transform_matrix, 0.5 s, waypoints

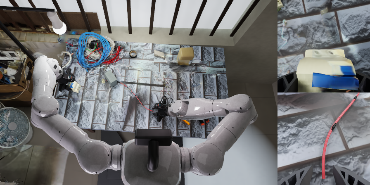R 307 -46 16, 16 59 -79, 96 -28 -1, 27. L 429 470 112, -6 -25 -97, -97 23 0, 50. Camera -23 48 1292, 34 1 -94, 3 -100 0
right matrix: 0.222 0.961 0.164 0.307 0.758 -0.276 0.591 -0.046 0.614 -0.007 -0.790 0.016; gripper: 0.027
left matrix: -0.217 -0.974 -0.058 0.429 -0.943 0.225 -0.246 0.470 0.253 0.002 -0.967 0.112; gripper: 0.050

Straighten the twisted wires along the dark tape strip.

right matrix: 0.223 0.960 0.169 0.310 0.757 -0.280 0.591 -0.042 0.614 -0.004 -0.789 0.011
left matrix: -0.217 -0.974 -0.059 0.429 -0.943 0.225 -0.246 0.470 0.253 0.002 -0.968 0.111; gripper: 0.007
